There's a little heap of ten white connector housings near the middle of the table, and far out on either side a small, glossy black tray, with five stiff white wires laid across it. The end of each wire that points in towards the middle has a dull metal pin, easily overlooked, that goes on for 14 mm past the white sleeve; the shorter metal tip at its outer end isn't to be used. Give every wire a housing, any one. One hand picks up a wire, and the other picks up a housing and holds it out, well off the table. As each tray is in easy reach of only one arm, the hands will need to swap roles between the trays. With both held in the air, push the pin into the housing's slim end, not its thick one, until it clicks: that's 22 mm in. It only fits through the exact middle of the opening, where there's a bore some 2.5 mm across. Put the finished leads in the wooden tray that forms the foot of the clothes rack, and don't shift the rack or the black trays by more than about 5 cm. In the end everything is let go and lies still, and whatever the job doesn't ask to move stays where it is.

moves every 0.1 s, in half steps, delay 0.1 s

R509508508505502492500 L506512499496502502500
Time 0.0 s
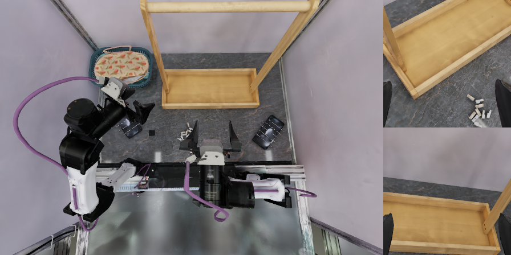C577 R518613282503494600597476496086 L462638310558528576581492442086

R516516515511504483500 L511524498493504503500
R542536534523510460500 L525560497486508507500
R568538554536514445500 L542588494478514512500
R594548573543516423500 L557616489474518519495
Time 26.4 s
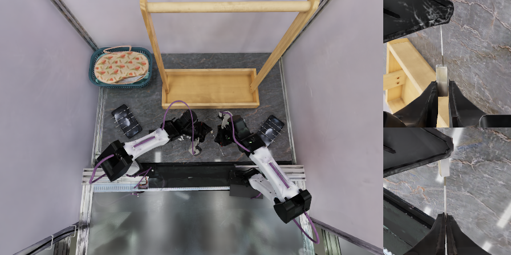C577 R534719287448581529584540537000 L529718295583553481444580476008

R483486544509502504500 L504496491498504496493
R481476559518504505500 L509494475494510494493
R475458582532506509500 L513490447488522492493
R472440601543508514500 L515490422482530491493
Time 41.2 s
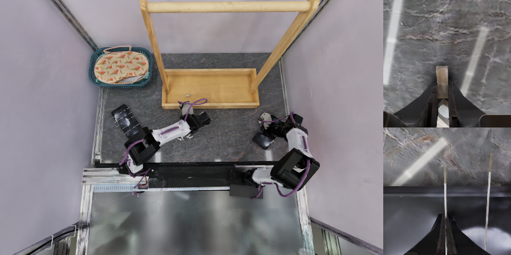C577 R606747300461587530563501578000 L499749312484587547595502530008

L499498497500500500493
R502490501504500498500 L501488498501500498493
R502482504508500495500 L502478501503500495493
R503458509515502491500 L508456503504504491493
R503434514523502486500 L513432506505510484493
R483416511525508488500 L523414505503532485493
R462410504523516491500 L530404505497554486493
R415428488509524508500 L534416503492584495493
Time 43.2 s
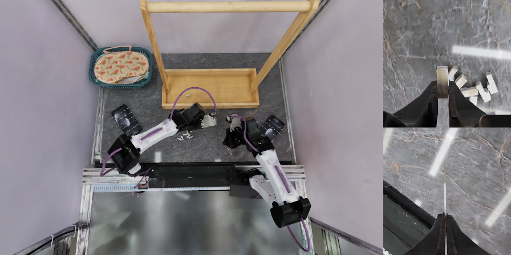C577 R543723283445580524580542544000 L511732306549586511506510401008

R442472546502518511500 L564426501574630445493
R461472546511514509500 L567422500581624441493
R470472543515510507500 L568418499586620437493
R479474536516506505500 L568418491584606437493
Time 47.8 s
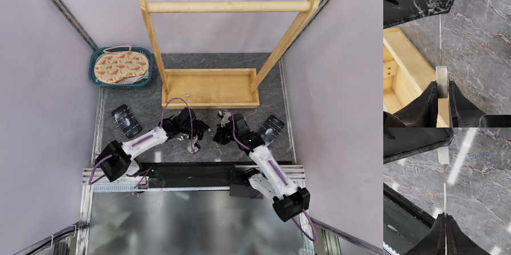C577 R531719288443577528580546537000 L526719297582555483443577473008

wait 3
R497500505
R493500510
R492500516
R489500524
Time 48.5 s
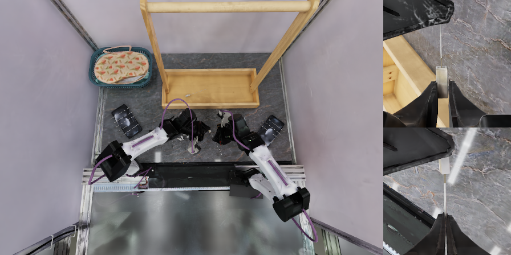C577 R531719288443577527580546537000 L527719296582555482442577473008

R486492541506502502500 L500500488496504499493
R481484555514502504500 L505500474492508497493
R477468576528504509500 L509498449486518496493
R472452591539506513500 L512496422480528494493
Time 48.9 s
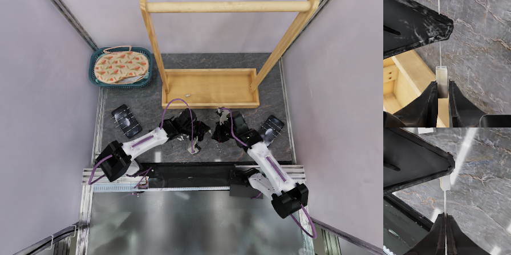C577 R530719290443577527580546537000 L527719296582555482442577473008

R469432611550508518500 L514494397472536491493
R463412634564510523500 L516490372464546489493
R463412631562510521500 L515490374466546490493
R463412626561508520500 L515492378466544490493
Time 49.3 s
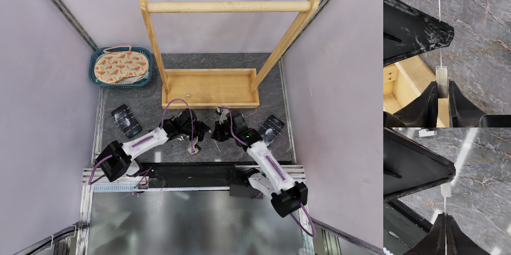C577 R529719291443577527580546538000 L527719296582555482442577473008

R463412626561508520500 L515492378466544490493
R463412626562508521500 L515490378466544490493
R473440590544506517500 L511494414476530494493
R481466555527502510500 L507498452486518496493
R489480531515502507500 L503498473492510497493
R496494507505500503500 L501500496498502499493
R499496502502500501500 L500500500498500499493
R503500495500500500500 L499500504500498500493
R505500496
R504500498
R504502498
R502502497
R502502497
R502502497
R502502497
R502502497
R502504497
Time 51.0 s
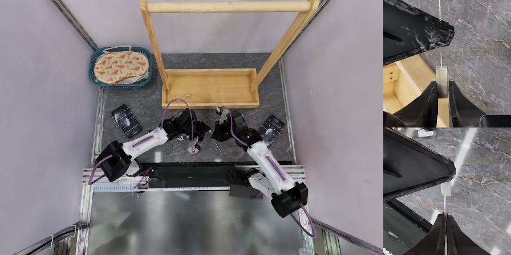C577 R530719291443577528581546538000 L527718296582554482443578474008

R501504496
R502504497 L497502501
R501504496 L497502501
R502504497
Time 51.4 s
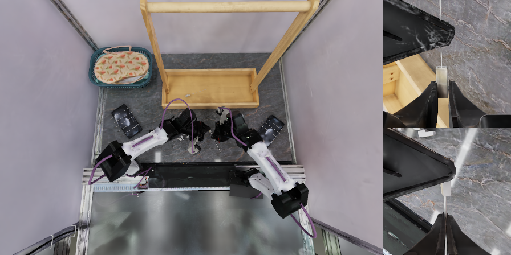C577 R530719291443577528580546538000 L527718296582554482443578474008

R502504497
R501504496497500501517
R502502497497500501517
R501502498497500501514
hold
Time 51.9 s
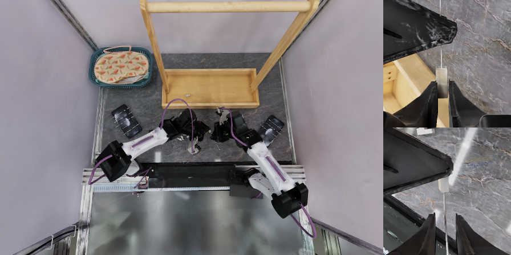C577 R530720291443577528581546537015 L527719296582555482442577473008

R496496502
R496496502
R498496503
R503488502
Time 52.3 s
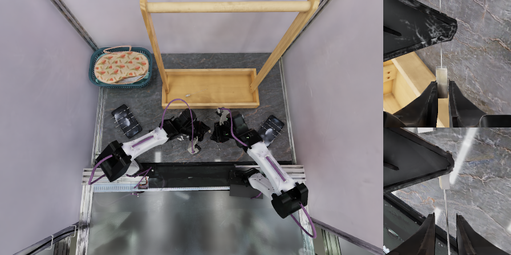C577 R530720290443577527580546537016 L527719296581555482442577473008

R510480499
R534462496
R555442493503498499500
R589436498509494497500 L496500514497494501493
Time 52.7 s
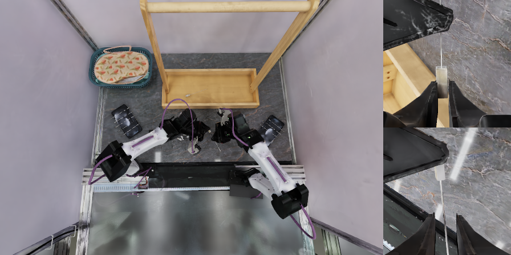C577 R533719289443578526581547535016 L527719296581555482442577473008

R612444496513490492500 L491500528492486505493
R635482502516484482500 L476504566482468512493
R647514505516480475500 L462508602475450520493
R649540516520470470506 L446518642463428528493
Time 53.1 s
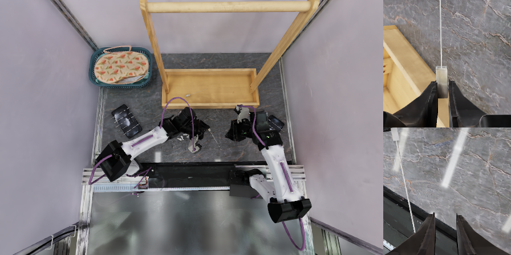C577 R551712292447578533584542535016 L526718300582556486443575466008

R651552529523464465506 L431530658454416534493
R650562538523454465507 L423538662448410536493
R649564542523448465500 L416540662446406536493
R651564546522444466505 L412542657445404533493
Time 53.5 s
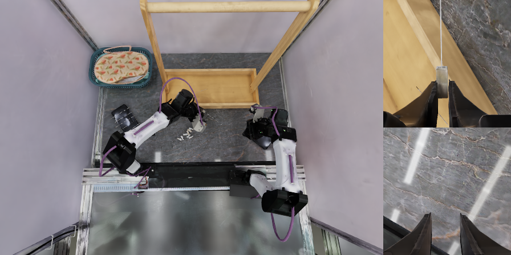C577 R575720296456583535586527544023 L519719326576565506455559433008

R654558553525440466500 L413542653443404532493
R644556553525438469500 L411546645445406529493
R635558549525440473500 L412550636447410527493
R603556540521448478500 L419572602454424523493
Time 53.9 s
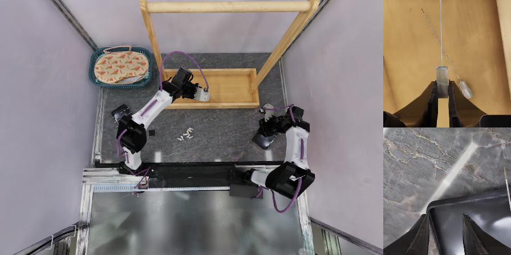C577 R595729301459585532579516560026 L510721351564574521482540410008

R576554533518458480500 L430588574461436520493
R544540521514470485500 L447608530470458516493
R525528516509480489500 L467610510480474513493
R515516510505486492500 L480592501490486508493
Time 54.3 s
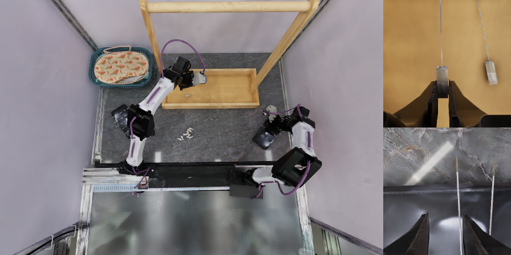C577 R608738306459586531566504575026 L501733367548584525513521403008

R509514504501492496500 L487578501497492505493
R507514497497494498500 L490562505
R505512496 L493548507
R503512495 L493536507
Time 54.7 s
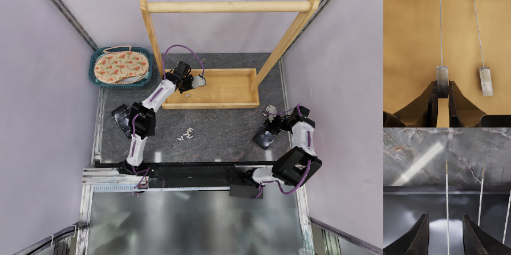C577 R609739307460586532563501578026 L500742366546586524516518403008

R503510495 L492528505
R505508496 L492528502
R504504498 L488528500
L488530497
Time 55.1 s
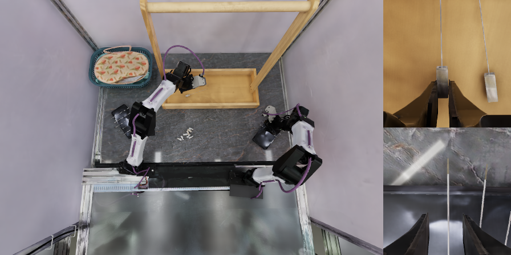C577 R609740307460586530562502578026 L500742367547585525517520403008

L488530497497498505493
R502496501 L489526498
R502496501 L493516500
L494506501
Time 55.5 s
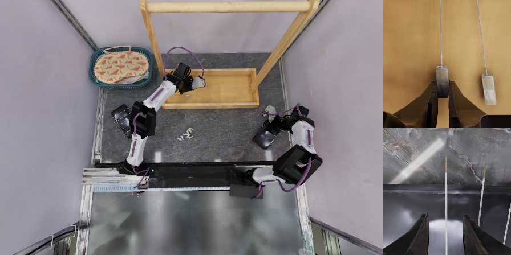C577 R609740307460587530562501579026 L499746367545586524517519403008

L496498502
L498496503
L499494502
L499494502
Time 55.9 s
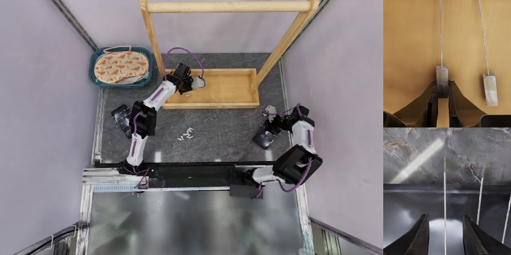C577 R609740307460587530562501579026 L499747367544586524517519403008

L502494501
L502494501
L502494501
L502496501
L502494501
L502496501
L502496501500500500514
L502496501500500500514
L502496501500500500512
L502496501
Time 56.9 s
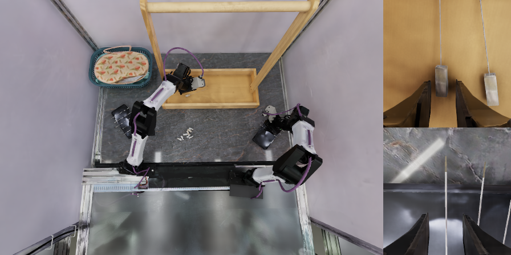C577 R609740307460587530562501578026 L499747367544586525517519403020

L502496501
L500496500
hold
L500486500504502498500
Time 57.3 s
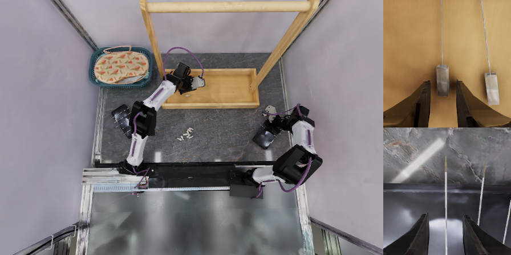C577 R609740307460587530562501578026 L499746367544586525517519403021

L502472501505502496500
L503436502512502493508
L505400503518502490508
L505364484522506488510
L507336467523512486505
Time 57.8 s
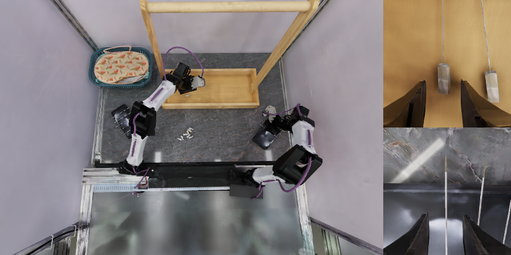C577 R609740307460587530562501578026 L499743367545585526517520404029

L505348422513522492505
L504380383501532498500
L504434340486544507500
L508468312475552512500
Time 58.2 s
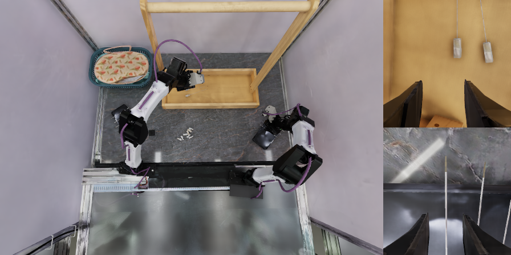C577 R609740307460587530562501578026 L497722364550580533515529406034

L508502305470558514500
L503520309469558511500
L496552319468556508490
L495574325470554506490
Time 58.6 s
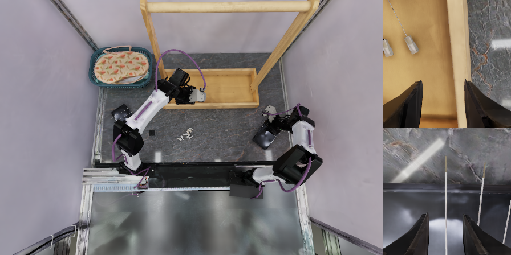C577 R609740307460587530562501578026 L498720337549587509489516402033

L498588346473550504487
L502590365477546499494
L508574403484538495494
L511558431492530490500
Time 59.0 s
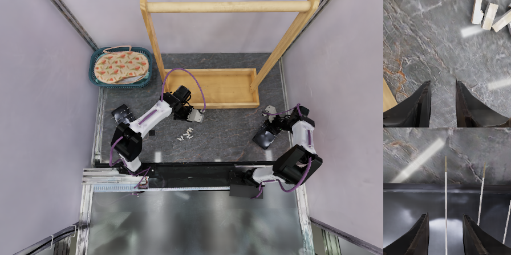C577 R609740307460587530562501578026 L495735315541590485469498405019

L517534459499520487500
L517526470499514487500
L517512478499512490500
L514506478498510492500
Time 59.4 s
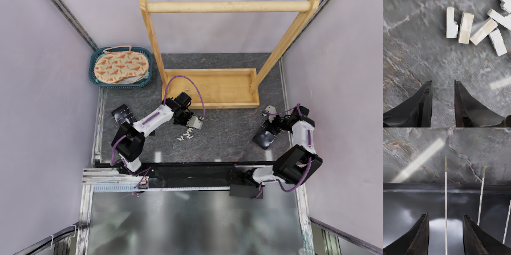C577 R609740307460587530562501578026 L495741310541589481463497407017

L511504476495510492500
L509504475495510492500
L507504474494508494500
L507506474494508494500
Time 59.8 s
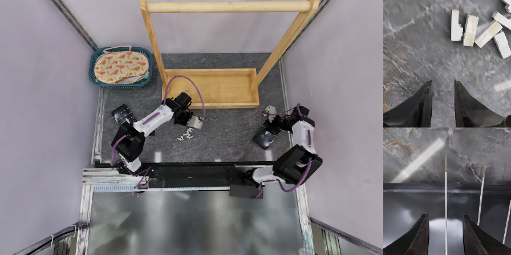C577 R609740307460587530562501578026 L496741311542589481461499408017

L505504474496506495500
L505500482498506496500
L503496492
L503490502
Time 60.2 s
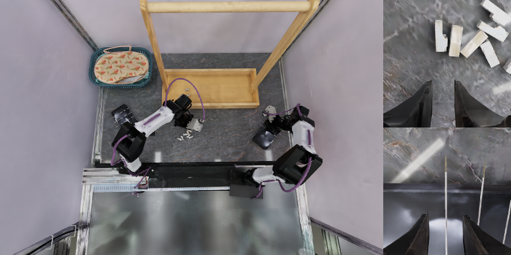C577 R609740307460587530562501578026 L497743307543588477459497409017

L501490503
L501492503
L499496502
hold
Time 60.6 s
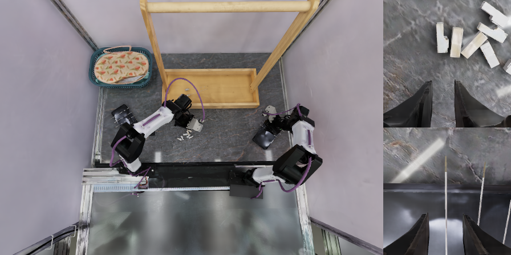C577 R609740307460587530562501578026 L497742308544587478458498409017

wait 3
R498504499 L500506500
R497506501 L500510500
R496514502 L503516499499496502500
R494522501 L505524496
